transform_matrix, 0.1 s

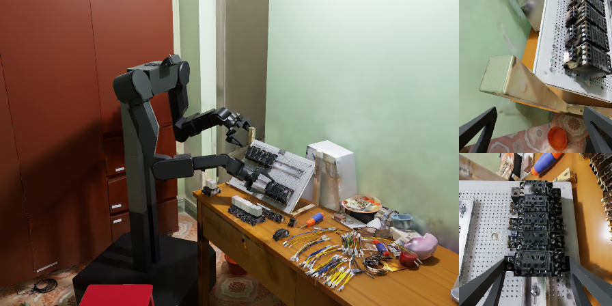R 554 -53 86, 85 17 -49, -34 -53 -77, 69. L 373 216 205, 78 -3 -62, -35 -85 -39, 99. Camera 970 -1741 874, -31 89 -34, 94 33 0
right matrix: 0.389 -0.343 0.855 0.554 -0.831 -0.531 0.165 -0.053 0.397 -0.775 -0.492 0.086; gripper: 0.069
left matrix: 0.518 -0.347 0.782 0.373 -0.524 -0.851 -0.031 0.216 0.676 -0.394 -0.623 0.205; gripper: 0.099

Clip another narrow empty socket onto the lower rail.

right matrix: 0.384 -0.346 0.856 0.553 -0.834 -0.529 0.160 -0.052 0.398 -0.775 -0.491 0.086; gripper: 0.055
